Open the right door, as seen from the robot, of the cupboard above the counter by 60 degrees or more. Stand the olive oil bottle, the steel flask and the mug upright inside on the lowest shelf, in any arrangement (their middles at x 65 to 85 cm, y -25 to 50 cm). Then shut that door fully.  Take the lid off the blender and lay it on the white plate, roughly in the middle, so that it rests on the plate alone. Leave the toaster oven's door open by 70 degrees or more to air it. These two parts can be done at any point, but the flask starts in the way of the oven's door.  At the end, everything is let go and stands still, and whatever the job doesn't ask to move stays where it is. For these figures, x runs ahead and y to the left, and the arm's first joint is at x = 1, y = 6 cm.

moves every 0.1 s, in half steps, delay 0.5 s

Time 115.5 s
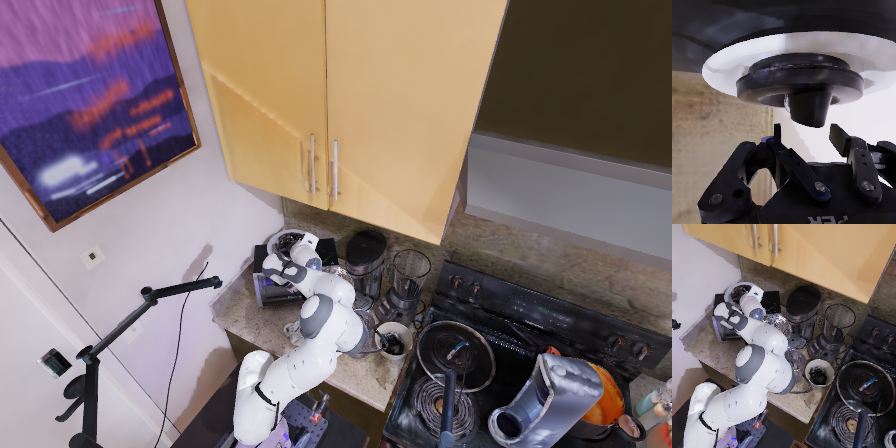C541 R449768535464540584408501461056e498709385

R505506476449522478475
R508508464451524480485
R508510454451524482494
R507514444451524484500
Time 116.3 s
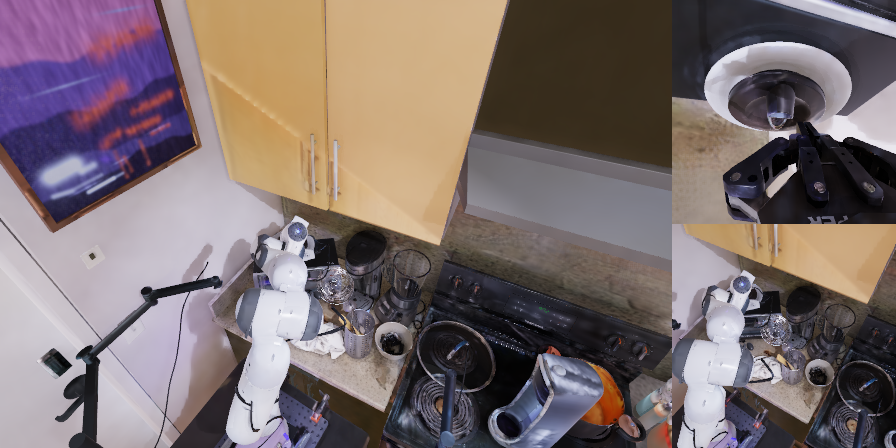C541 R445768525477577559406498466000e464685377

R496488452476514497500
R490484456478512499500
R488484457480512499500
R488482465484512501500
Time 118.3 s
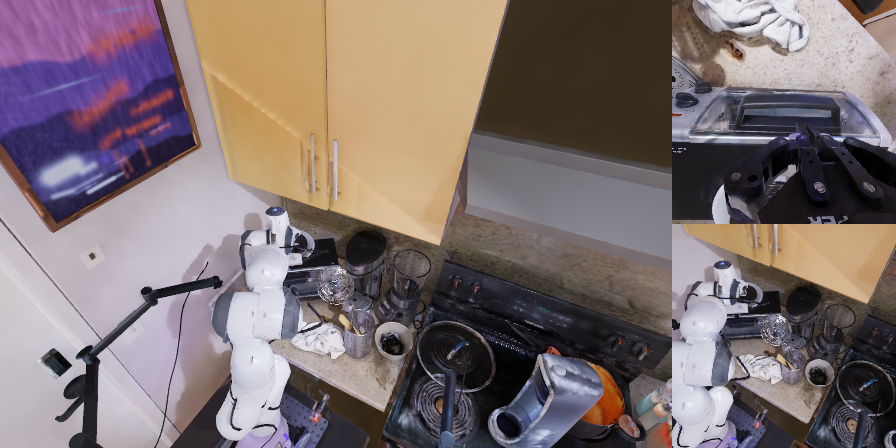C541 R448780494501600505401501485000e452682374

R494496498
R496500498
hold
R498504500
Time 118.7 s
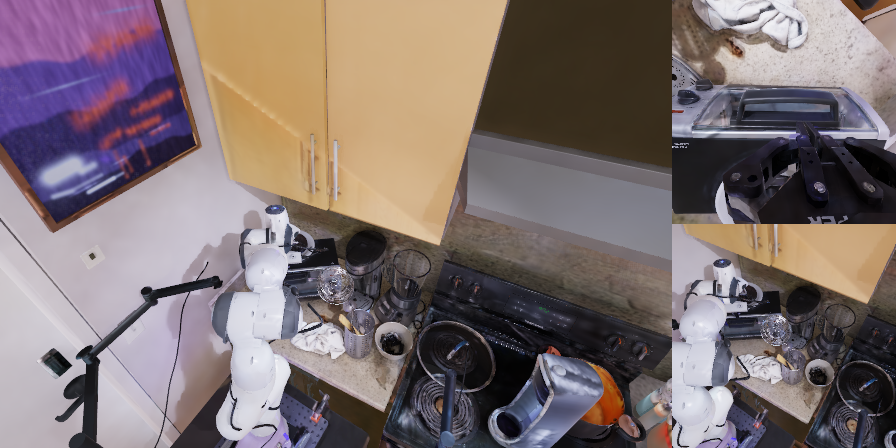C541 R447778495500600506401501486000e453682374

R498504500
R498504500
R500504500
R502504500
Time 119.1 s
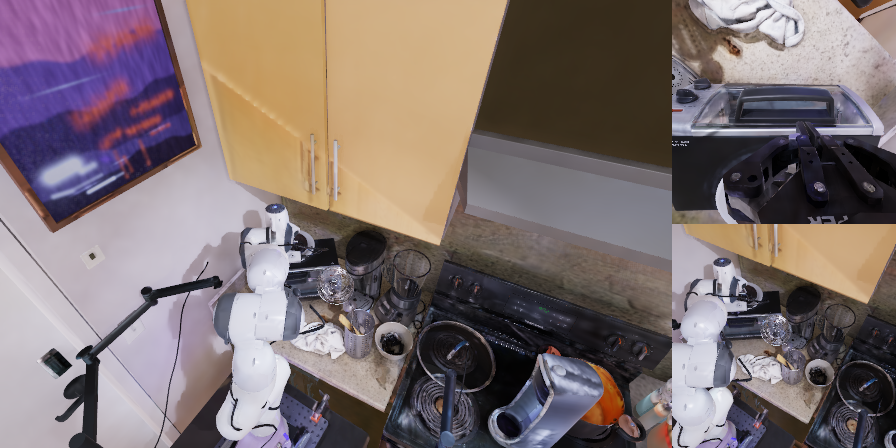C541 R446777495499600507401500487000e454682373

R502504500
R502504500
hold
hold
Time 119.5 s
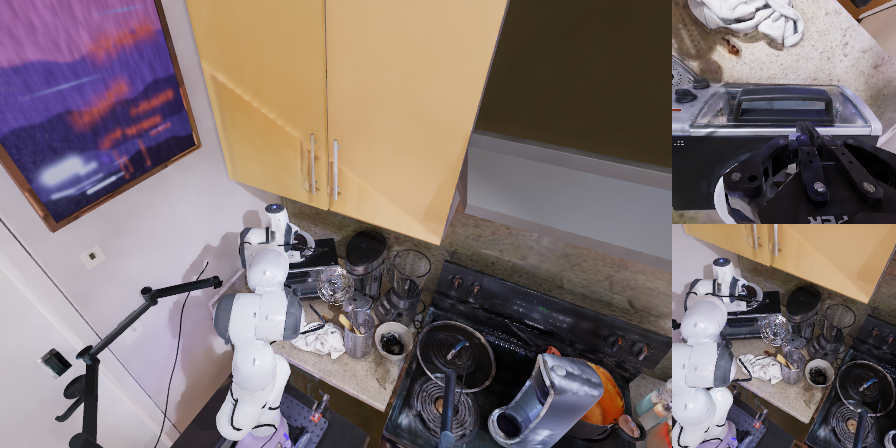C541 R446777495499600507401500487000e454682373

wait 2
R500514502
R500526500
R500550500
R500570502
R500572500
R502566498
R505546486
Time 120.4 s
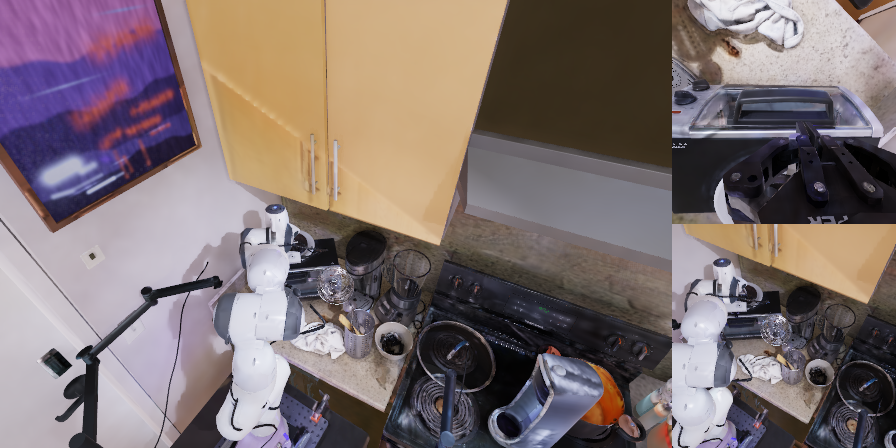C541 R446778494499600506401500487000e453682374

R507530474
R510520458
R512512449
R511510438
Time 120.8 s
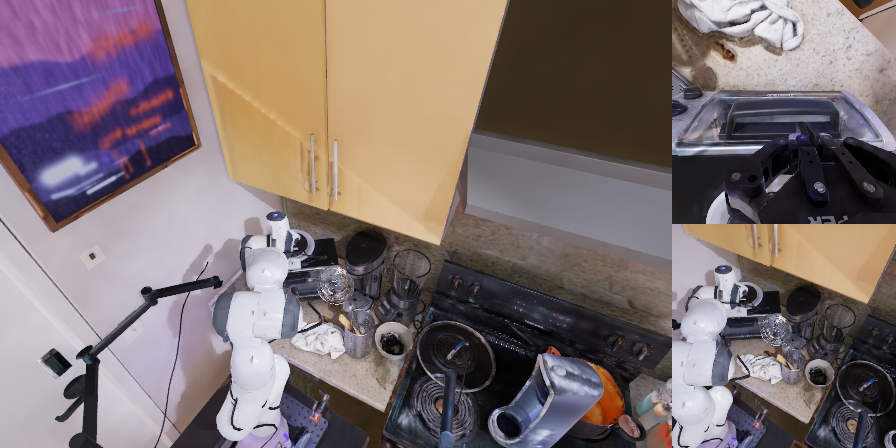C541 R446787493499600506401500488000e452682375

R509510432506498504500
R507516428506498504500
R505520426508498504500e560510423
R505524426508500504500
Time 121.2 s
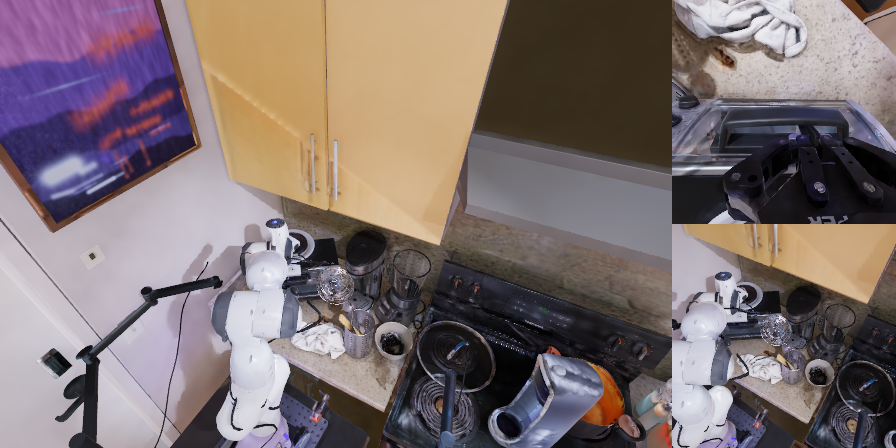C541 R447792488501600505401501487000e454682373

R507526426510500502500
R507530428510500502500
R507534428510500502500
R507540430510500502500
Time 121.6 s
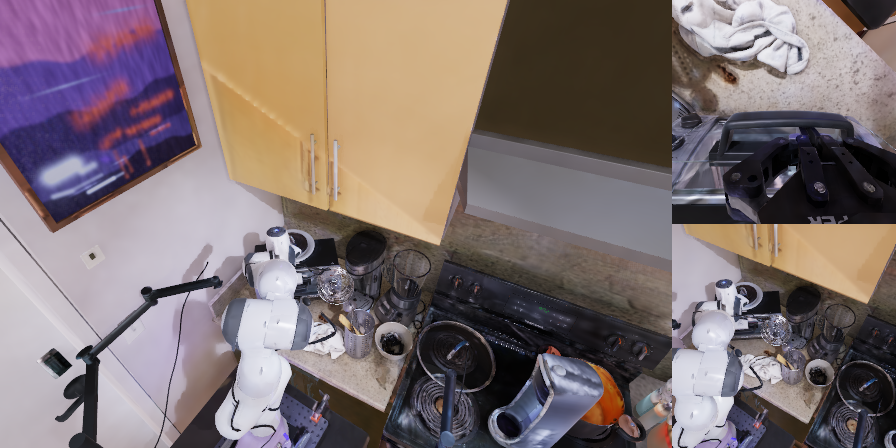C541 R448795480500600504401501487000e460683368

R509542434510500502500
R509548438508500502500
R509550444508500500500
R508554452508502500500
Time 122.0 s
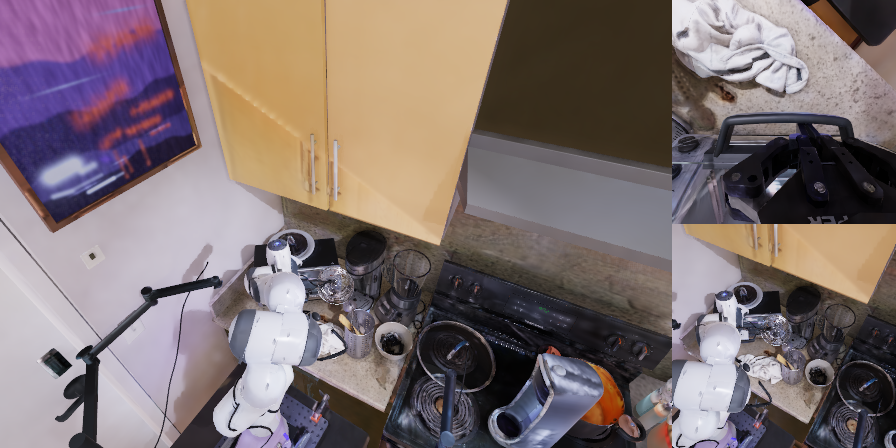C541 R449801469500600506401500486000e466684358

R508556460506502500500
R510556466
R513556473
R517546473
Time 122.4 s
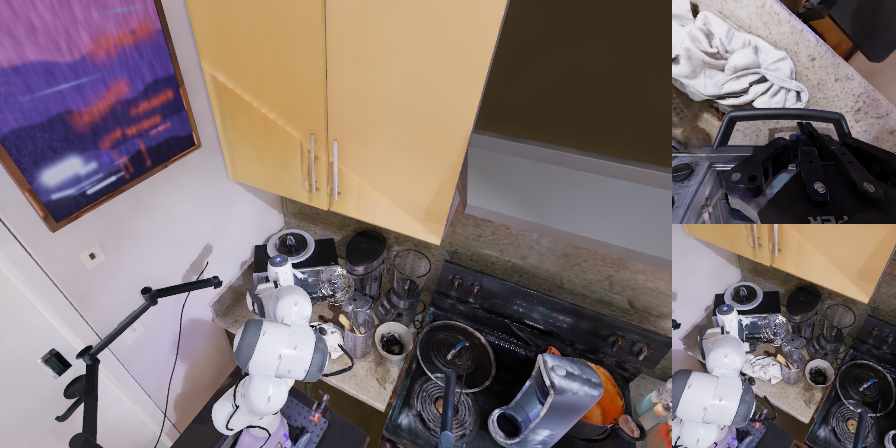C541 R450808460499600507401500486000e469686353

R521536473504502496500
R521504475504502496500
R521478477
R517436483
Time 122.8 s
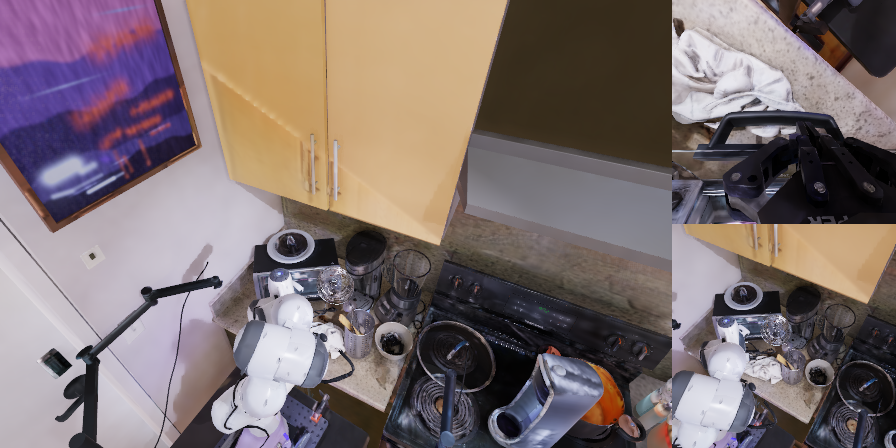C541 R449817453497600508401498486000e469686351

R513404485
R510374494504502498540
R512356503506502500540
R509342512504502502540
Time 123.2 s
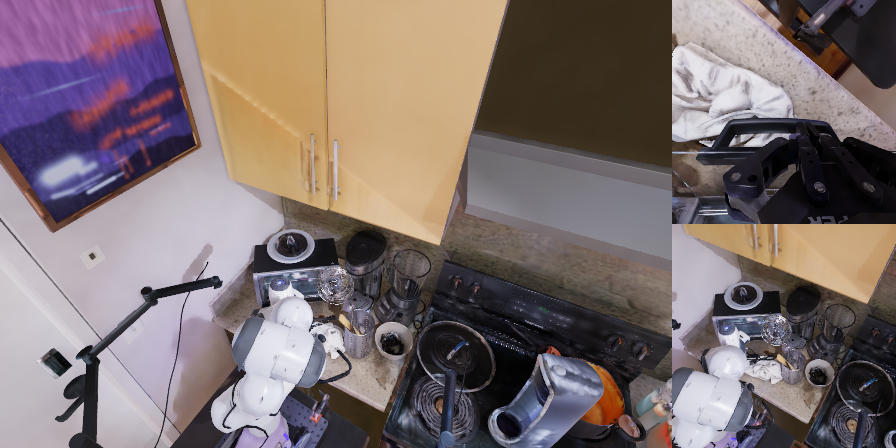C541 R450822448498600509401499486000e469686351

R507336520502504502540
R505334524502502502540
R501336528500500500540
R499350528498498500540
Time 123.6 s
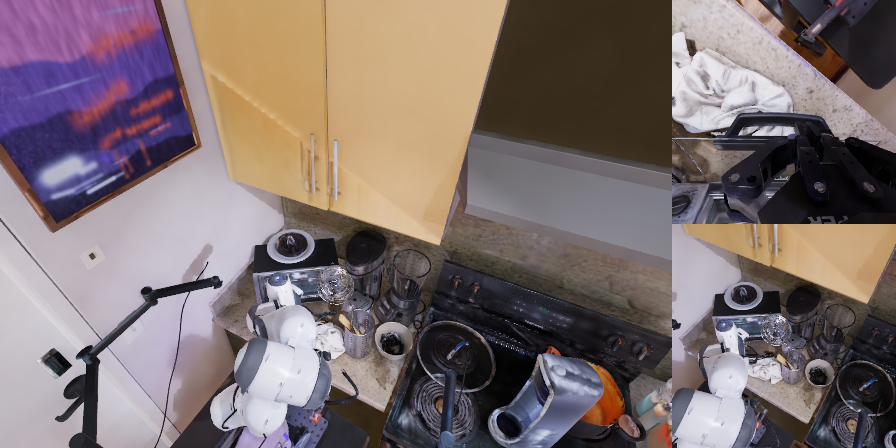C541 R451811447499600509401501485008e472690340

R497362528498496500536
R499408518496496500527
R502446510496496500519e479484511
R502476502496496500510e480486507
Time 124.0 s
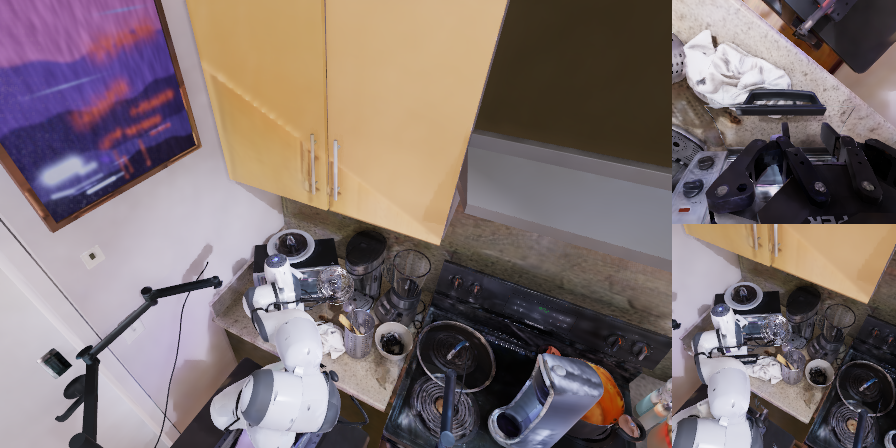C541 R451785451499599512401500488047e477696329

R504490500496496498500
R508494498496498498500
R508494498496498498500
R508494500
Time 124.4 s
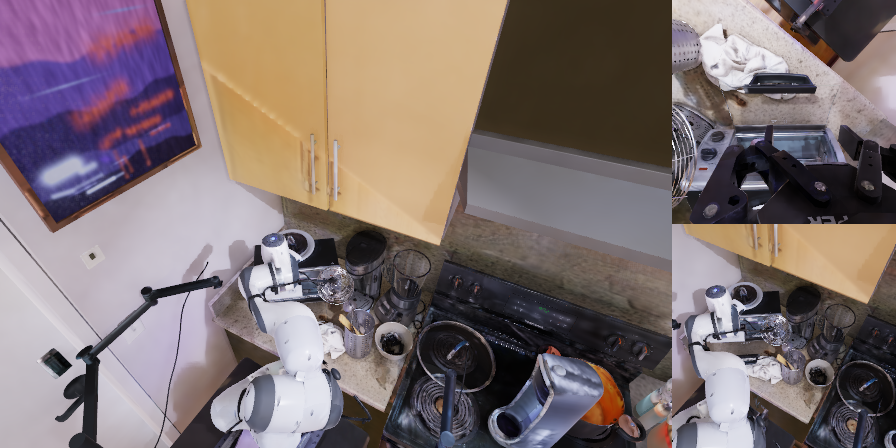C541 R451769455498599512401499488082e478696329

R506496502
R504498502
hold
hold
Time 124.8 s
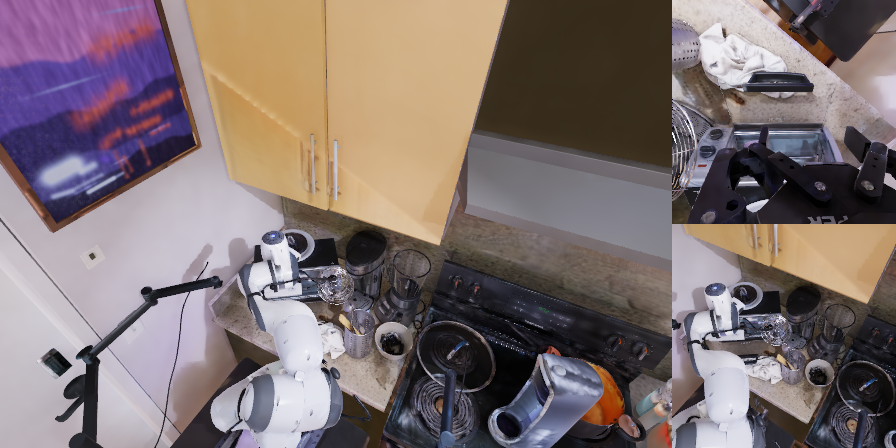C541 R450769454497599512401499487083e477696329

hold
hold
hold
hold
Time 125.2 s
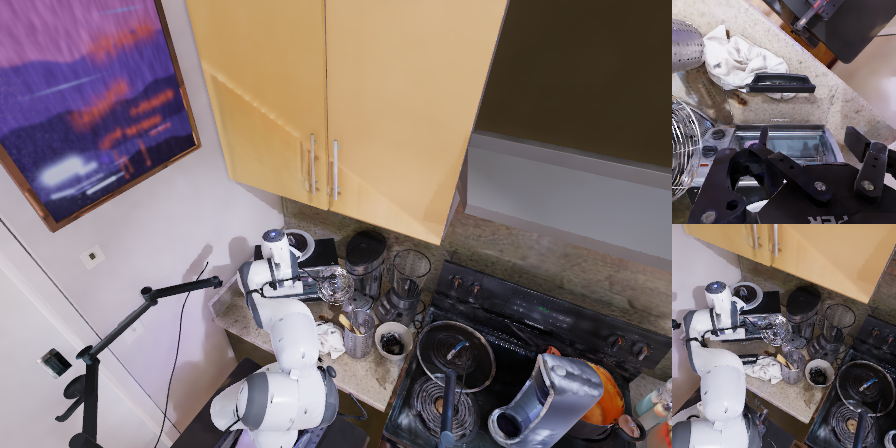C541 R451768455498599511401500487083e475695329

hold
hold
hold
hold
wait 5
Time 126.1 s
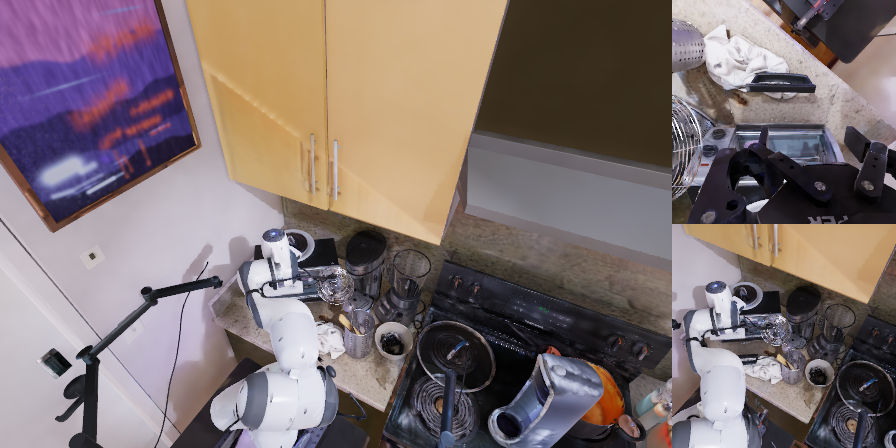C541 R451768455498599511401500487083e475695329

done
